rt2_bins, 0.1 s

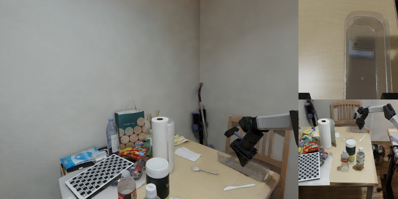R 431 -353 65, 45 -12 -88, -7 -99 9, 30. Camera 156 441 518, 80 -58 -14, -59 -80 -4

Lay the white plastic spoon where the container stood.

0 135 135 130 129 120 140 153
